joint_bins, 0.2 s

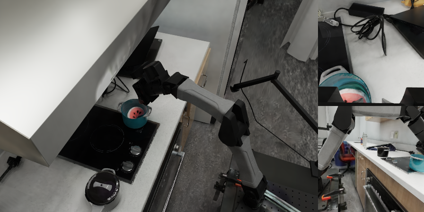R joints -3 123 122 -40 -1 -2, 566 -25 91, 76 -2 -65, -1 -100 1, 34. Camera 68 515 883, 40 -52 -75, -79 -61 0

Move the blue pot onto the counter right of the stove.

128 131 130 127 129 128 117
